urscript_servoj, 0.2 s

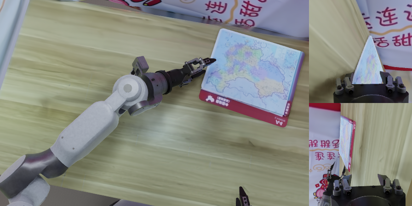R joints -146 29 34 136 129 26 -26, 248 -229 62, 87 24 -44, -42 -11 -90, 65. L joints 33 -71 11 -82 -122 15 -30, 616 -89 36, 58 -69 -43, 28 -33 90, 65. Camera 175 -6 1110, 26 5 -96, 19 -98 0
servoj([-2.5398, 0.5014, 0.6008, 2.3729, 2.2491, 0.4612, -0.4468]) # right
rq_move(71) # right
servoj([0.5708, -1.2345, 0.1851, -1.4367, -2.1302, 0.2681, -0.5208]) # left
rq_move(71) # left

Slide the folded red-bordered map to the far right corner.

servoj([0.5527, -1.2879, 0.2177, -1.4186, -2.1121, 0.2516, -0.5430]) # left
rq_move(69) # left
